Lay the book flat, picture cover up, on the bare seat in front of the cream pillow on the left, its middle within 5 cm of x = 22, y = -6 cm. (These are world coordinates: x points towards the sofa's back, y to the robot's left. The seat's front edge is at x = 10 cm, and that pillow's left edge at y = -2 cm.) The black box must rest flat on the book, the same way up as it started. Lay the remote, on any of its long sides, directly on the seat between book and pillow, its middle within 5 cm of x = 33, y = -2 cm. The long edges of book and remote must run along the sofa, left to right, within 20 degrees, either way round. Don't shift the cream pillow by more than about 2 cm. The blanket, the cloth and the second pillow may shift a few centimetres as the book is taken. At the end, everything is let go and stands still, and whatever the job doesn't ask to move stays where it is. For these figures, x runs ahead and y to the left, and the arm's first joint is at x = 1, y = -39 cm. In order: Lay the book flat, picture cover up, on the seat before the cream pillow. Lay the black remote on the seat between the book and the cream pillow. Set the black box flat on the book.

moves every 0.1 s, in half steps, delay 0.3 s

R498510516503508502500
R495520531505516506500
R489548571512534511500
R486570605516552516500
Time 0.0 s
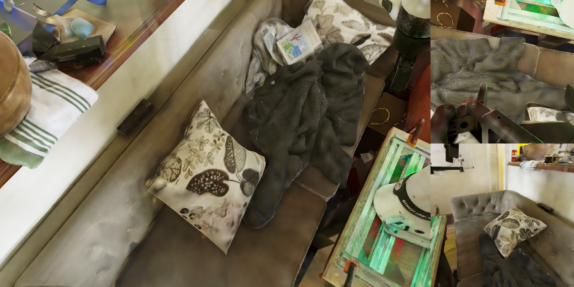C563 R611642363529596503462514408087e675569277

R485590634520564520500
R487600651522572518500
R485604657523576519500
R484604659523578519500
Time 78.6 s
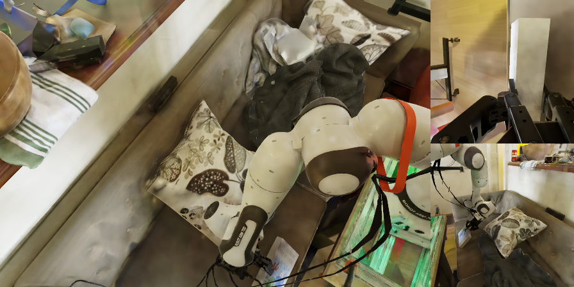C563 R548784261557567453443574536027e558633314

R496506502502500501538
R490514507502500504538
R484520508502500504531
R479524512503500507522
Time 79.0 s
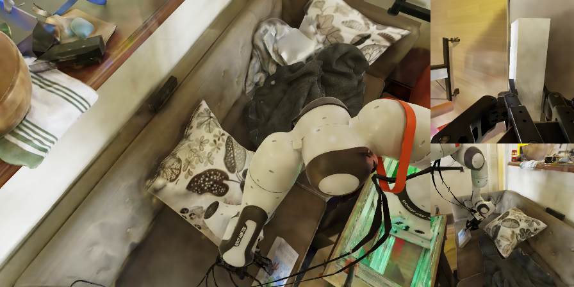C563 R548785261557567453443574536034e558633314

R476526512503500507514
R473528513504502508505
R472528512504502508500
R477520508503500507500
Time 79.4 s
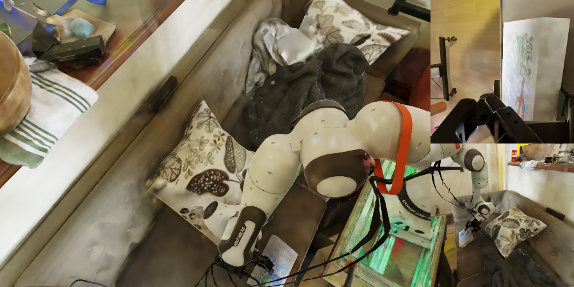C563 R546788263557569454442573537065e558636314

R477518508503500507500
R478514506503500507500
R480514508501500506500
R480510508
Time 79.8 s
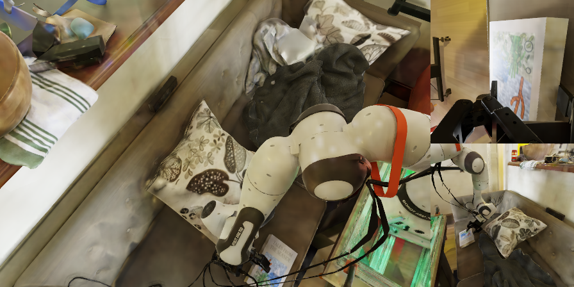C563 R543792265555570455441571538065e558638314

R480508508
R483506507
R485502504
R489500505
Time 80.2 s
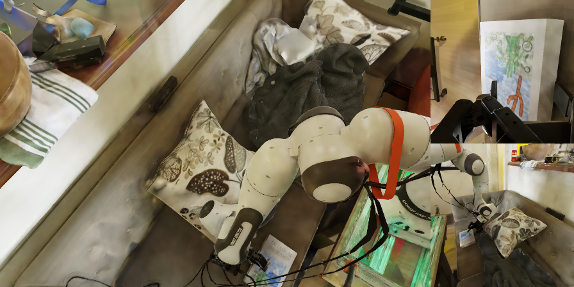C563 R541794266554572456440570539065e558640313

R492498504
R495498504
R496498502
hold
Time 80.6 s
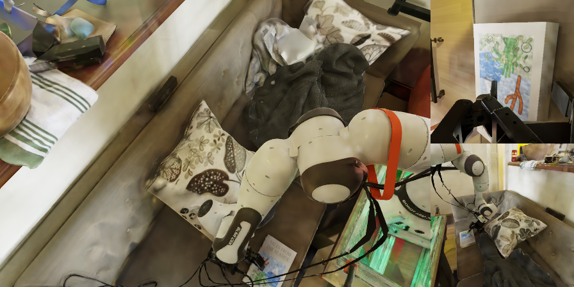C563 R539795267553572456439569539065e558641313

hold
R500496500
R499496502
hold
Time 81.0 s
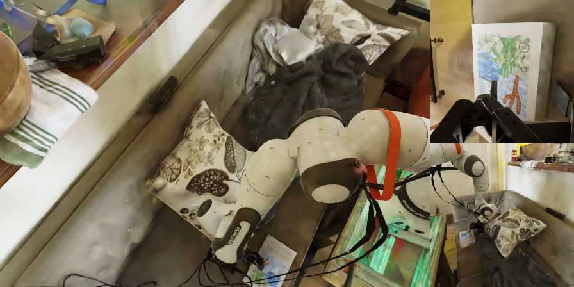C563 R539795267553572456439569539065e558642313

hold
hold
hold
hold
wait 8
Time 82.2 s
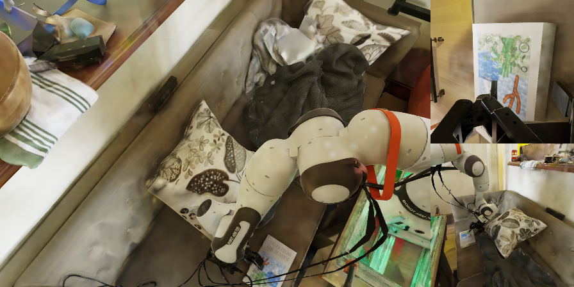C563 R538795267554572456439569539065e558641313

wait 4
R502492501500502503500
R502486501502502504500
R504472505506500509500
R506458509508500513500
R510448517509500511500
R519438521509498509500
R529434531509494501500
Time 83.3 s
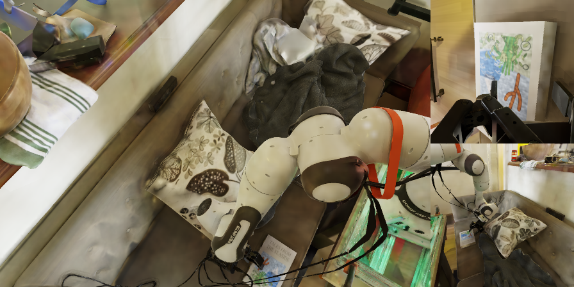C563 R538792268552573457438568539065e558638314

R536434539510492497500
R540432544510492497500
R543430546511492498500
R541424552514492508500
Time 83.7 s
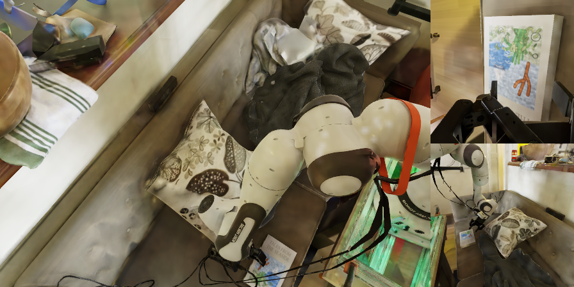C563 R539784271552575460436565540065e558628314

R541420559518494516500
R536416566521496525500
R534412569524498532500
R527402576524498535500
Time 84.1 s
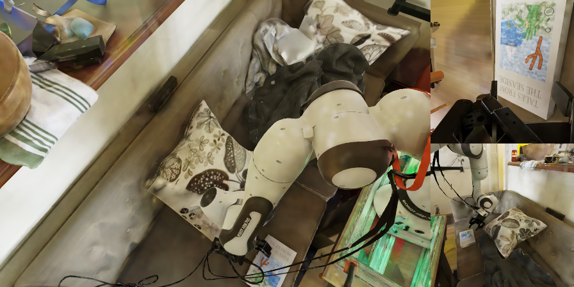C563 R543775279553578466434563541065e561616314

R520394581524498535500
R506386588524498535500
R496380591523498536500
R491378592523498536500
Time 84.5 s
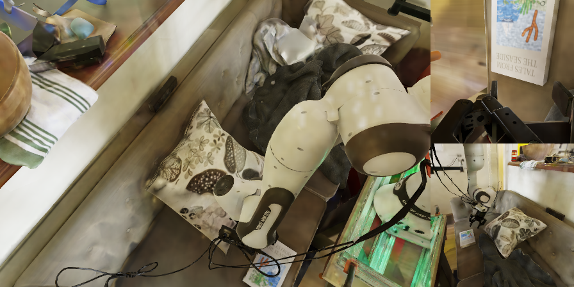C563 R545763290541588474426548547065e568599314

R488378592521498535500
R475384596523498534500
R463390599523498534500
R442400608521498532500
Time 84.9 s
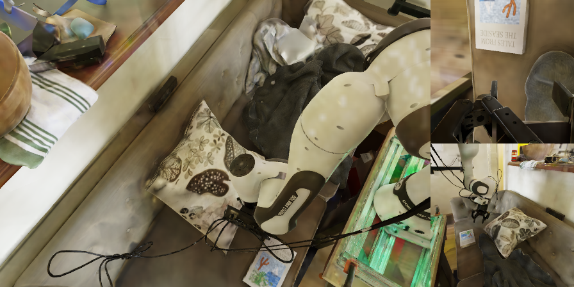C563 R542747304526595483420531551065e579582313

R424410613520498534500
R411420621518498533500
R401426623519498531500
R393432628518498530500
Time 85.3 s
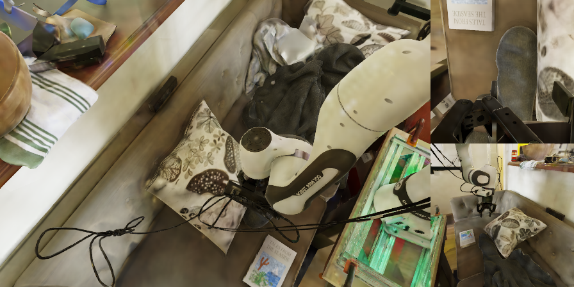C563 R534732322511599494416513553065e590572313

R388436631518498530500
R386446637516498529500
R387452643516498526500
R386462647514498522500
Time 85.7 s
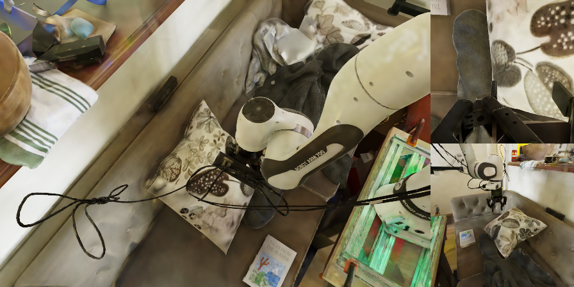C563 R520721341497600502415496553065e595569315

R384472651515498521500
R381478651513498519500
R378484652513500519500
R377486650510500520500
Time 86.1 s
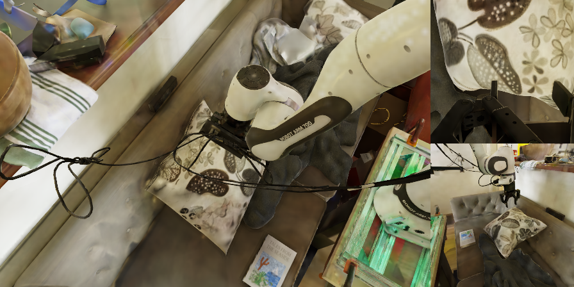C563 R506711363485599509417483552065e594570320

R375486646510500520500
R378498629509500519500
R379508610506498516500
R383528583504498515500
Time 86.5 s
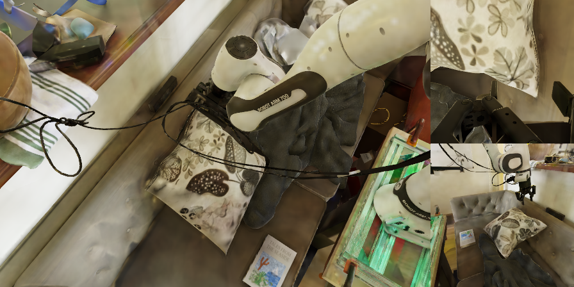C563 R493705387477596517418472550065e589576327

R386542569501498513500
R389552558501500513500
R391556555501500513500
R394554552501500513500
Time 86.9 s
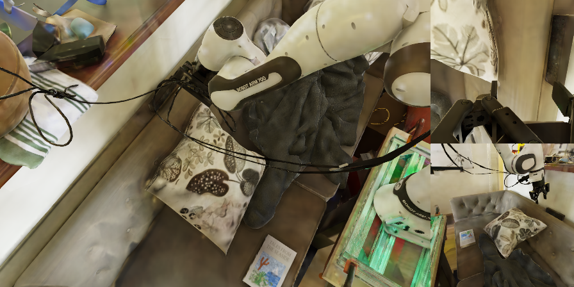C563 R480704403471593521420464548065e583586334

R398552550499500512500
R412544540500500510500
R425536532499500509500
R444526516497500508500
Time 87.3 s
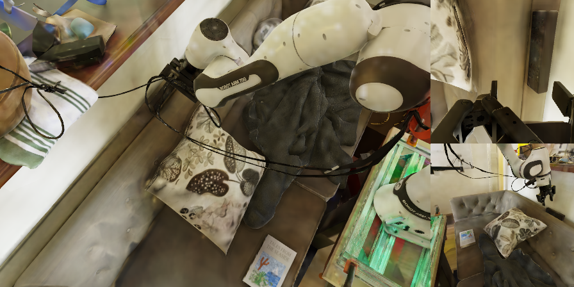C563 R469710411468592523421460548065e576597339

R458520507497500508500
R468514499495500506500
R474512496495500506500
R476512492496500505500
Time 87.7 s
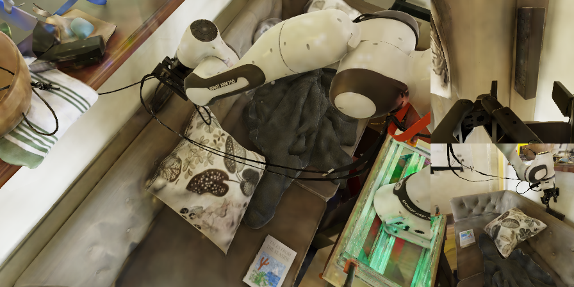C563 R463713415466591524422459547065e573605341

R479512492496500505500
R483512493
R488510496
R493506500
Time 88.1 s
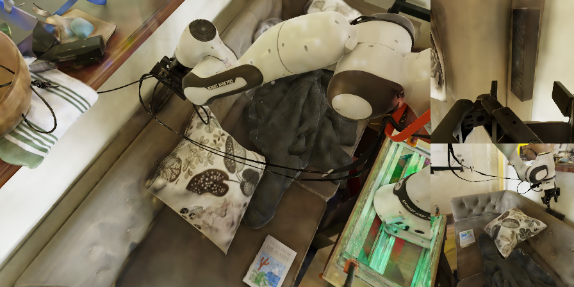C563 R461713415465591524423458547065e573607342

R496500502
hold
hold
hold
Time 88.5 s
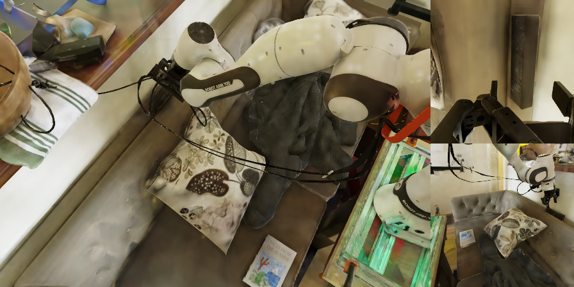C563 R459715415464591523423458548065e572609342

hold
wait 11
R499506502500498500487
R493512503500498500487
R483528510499496502489
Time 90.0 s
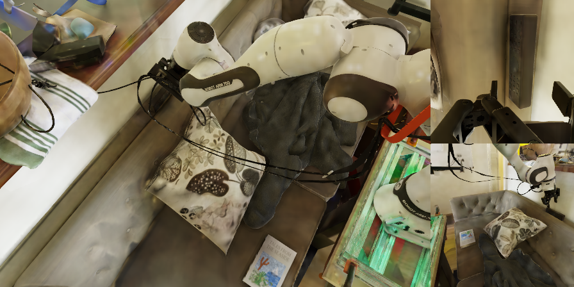C563 R459714415464590523423457548065e572609342

R470546518500494503500
R460558525500492503500
R451568531502492504500
R451564531500494503500
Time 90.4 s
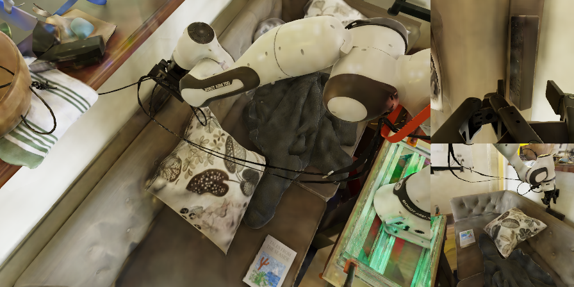C563 R459716415464591522422457546052e571611343

R453558528
R458550524
R462542522
R466538520
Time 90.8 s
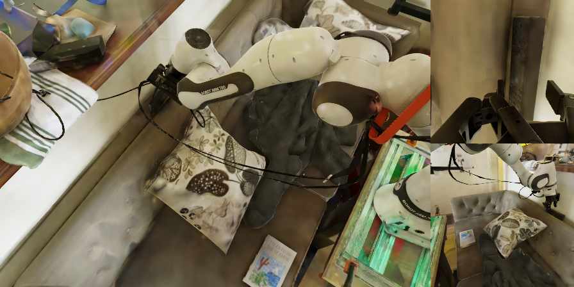C563 R455725417462590521421457544052e570621345

R470536518
R474530516
R478524514
R483516510
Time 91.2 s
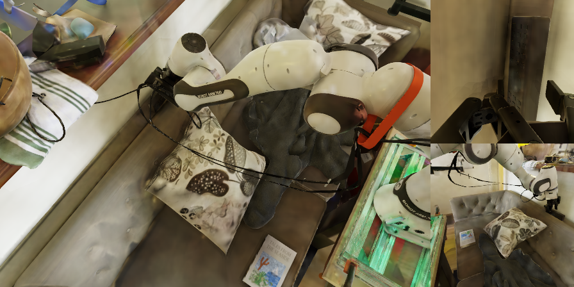C563 R451730419462590520421457543052e569631346

R488514506
R489510505
R492508504
R493508503
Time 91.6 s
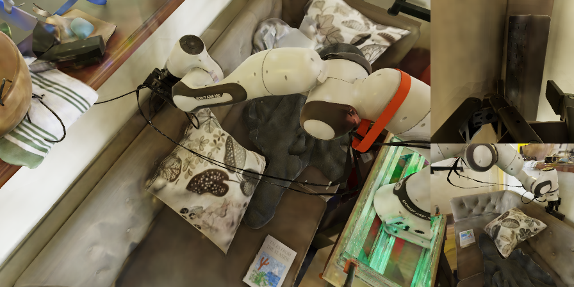C563 R450732420461590520421456543052e569637347

R493506503
R496506502
R499504502
hold
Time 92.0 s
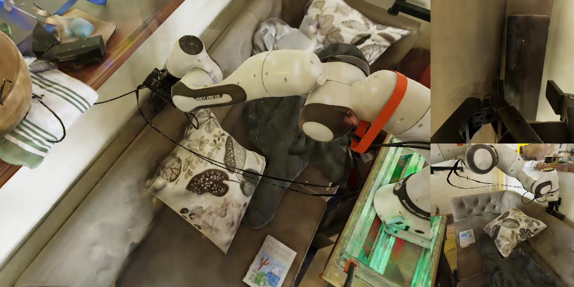C563 R449732420461590520421456543052e569639347

hold
hold
hold
hold
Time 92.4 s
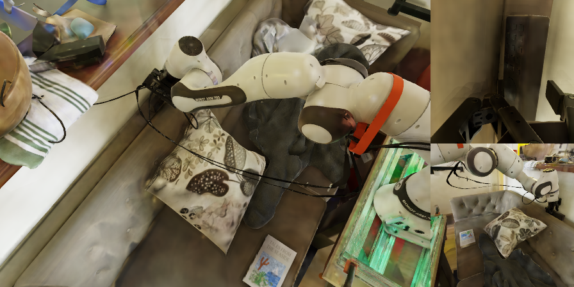C563 R448733421461590520421456543052e569641347

R503500500501502498460
R503500500501500498460
R503500500503500500460
R499496502503500500460
R499494502503500500466
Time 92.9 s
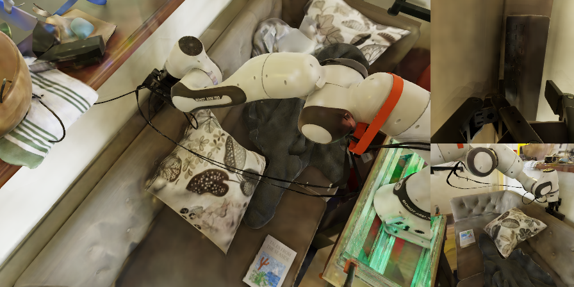C563 R449734420461590520421457543040e569641347

R499494502503500500467
R499494502503500500467
R499494502
R499494502
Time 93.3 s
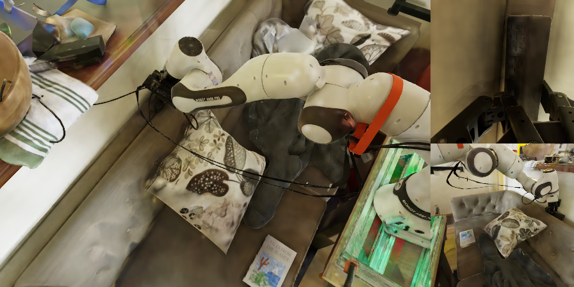C563 R449734420462590520421457543034e569641347

R499494502
R499496502
R499496502
R500496500
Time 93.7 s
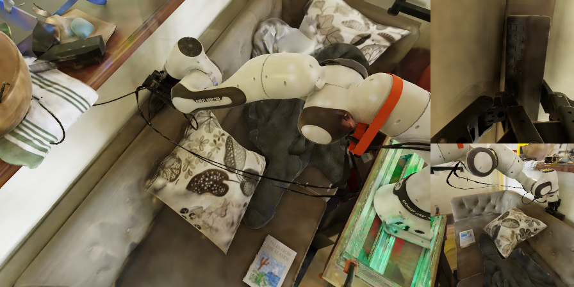C563 R449733420462590521421457543033e569641346

R500496500
R498496499
hold
hold
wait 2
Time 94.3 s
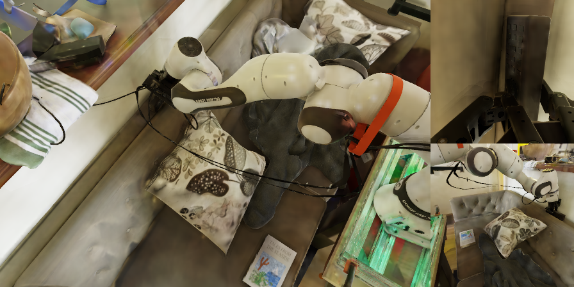C563 R449733421462590522421456543033e569641346

hold
hold
hold
hold
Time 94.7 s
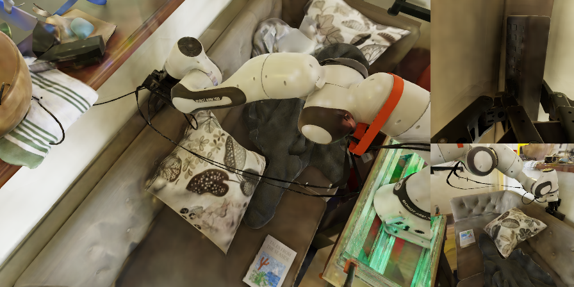C563 R449733421462590521421456543033e569641346

R500494500
R503486500
R508468496
R516454492
R534430473
R552412456
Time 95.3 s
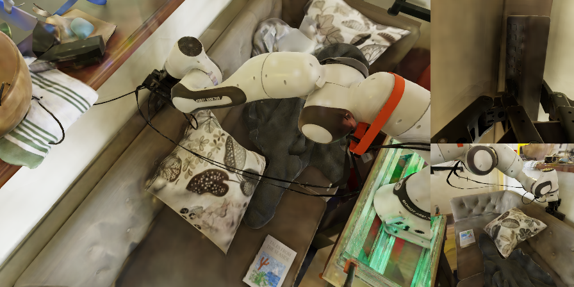C563 R449732421461590522421456543033e569637346

R578408423
R599412394495500494490
R617446358492500487490
R641498328487502481490
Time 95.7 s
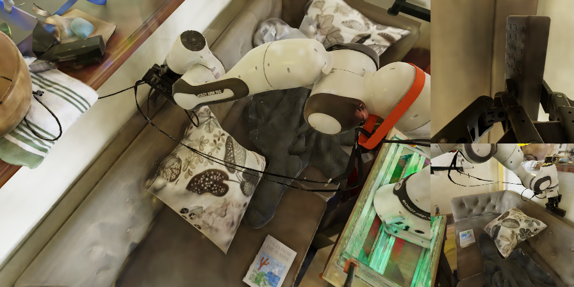C563 R451720419459588524423453542033e570622344

R656542311486504478490
R656558311488504479490
R639542321490504483490
R619516332492504487490
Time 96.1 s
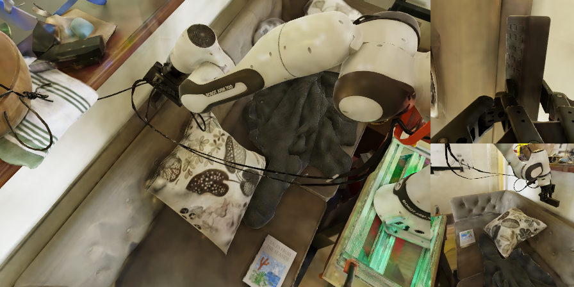C563 R460710399462590522421456543033e574599335

R604498338493504490490
R597492341494504491490
R592494342493504493490
R588496344493504493490
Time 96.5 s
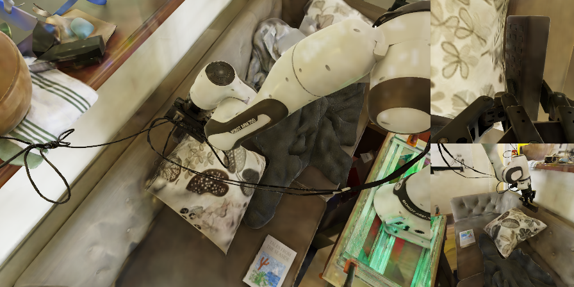C563 R479718372470594518418465546033e578586322

R584498346493504493490
R582498349495504494490
R575510352495504494490
R570522355496504495490
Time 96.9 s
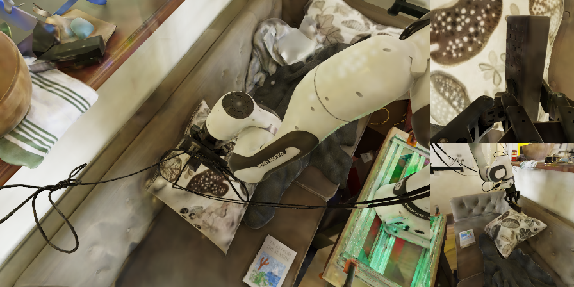C563 R493719347476596515418472549033e583577310

R562546362496504495490
R554564371497506498490
R544582377498508499490
R538596379498508499490
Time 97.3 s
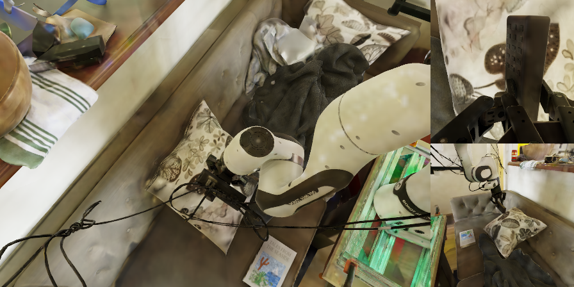C563 R507724323481597513417477551032e587574298

R532608377498508499490
R528616375498508499490
R517624377500506500490
R506632379500506500490
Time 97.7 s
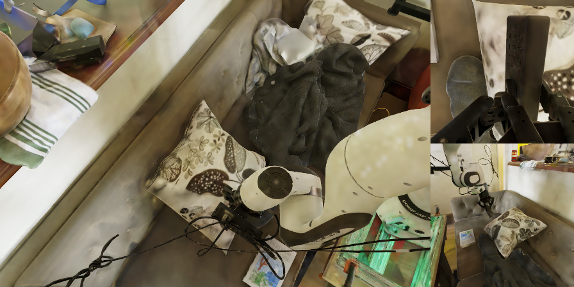C563 R518735303484598511419480555032e586578288

R485644381
R471656383499506502490
R461658393
R459658404
